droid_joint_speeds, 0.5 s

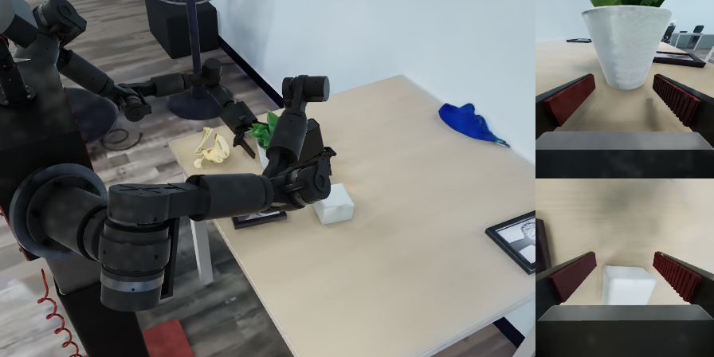R joints -23 87 65 -52 27 91 -44, 605 -38 47, 29 1 -96, 96 -2 29, 86. L joints 48 87 -121 -47 -74 83 92, 557 184 23, 13 -96 -24, -99 -14 0, 86. Camera -9 -903 985, 35 66 -66, 89 -46 0

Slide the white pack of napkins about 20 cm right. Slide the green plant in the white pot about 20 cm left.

[-0.25, -0.30, 0.00, -0.46, 0.16, 0.14, -0.01, 0.00, -0.06, 0.10, 0.05, 0.00, 0.06, -0.11, -0.03, 0.00]
